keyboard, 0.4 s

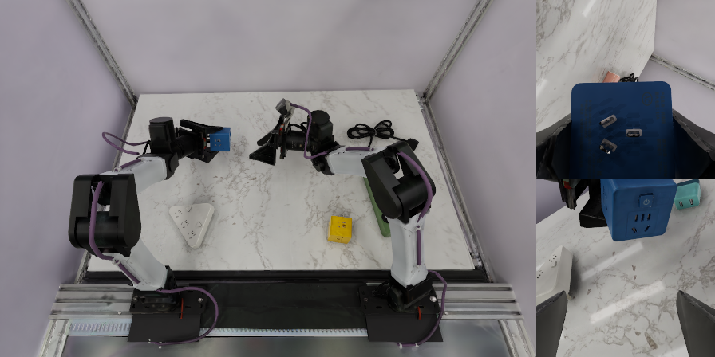R -51 713 517, -98 7 20, 21 44 87, 83. L -178 722 561, 47 49 74, 12 -86 50, 61. Camera 855, -2 87 50, 100 3 0

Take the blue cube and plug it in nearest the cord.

R> a2 q1 L> d13 r3 s8 i1 e2 l7 x40
